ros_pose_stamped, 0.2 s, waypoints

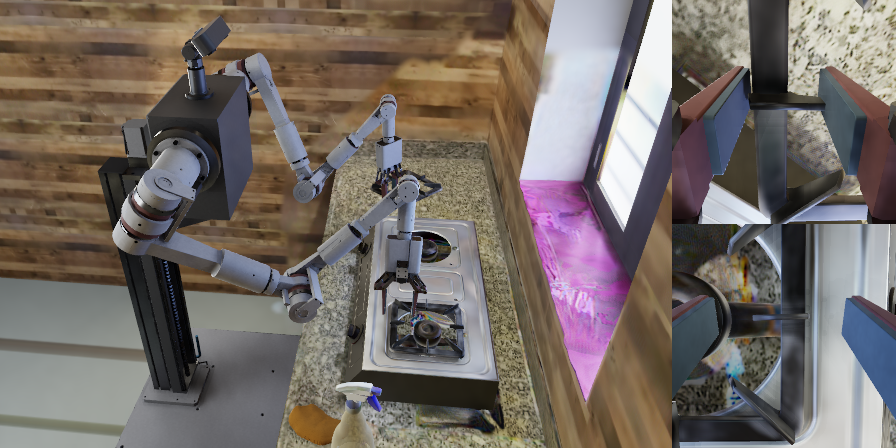R 514 -232 185, -1 -33 -94, -100 0 1, 63. L 473 369 157, 7 -4 -100, 71 71 2, 36. Camera 479 -1310 1176, -9 82 -56, 99 11 0
right_pose: {position: {x: 0.5143, y: -0.2323, z: 0.1850}, orientation: {x: 0.698, y: -0.697, z: 0.115, w: 0.121}}
right_gripper: {position: 0.0632}
left_pose: {position: {x: 0.4734, y: 0.3685, z: 0.1572}, orientation: {x: 0.383, y: 0.923, z: -0.003, w: 0.038}}
left_gripper: {position: 0.0361}

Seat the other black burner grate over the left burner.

right_gripper: {position: 0.0640}
left_pose: {position: {x: 0.4793, y: 0.3559, z: 0.1689}, orientation: {x: 0.376, y: 0.926, z: -0.002, w: 0.043}}
left_gripper: {position: 0.0000}
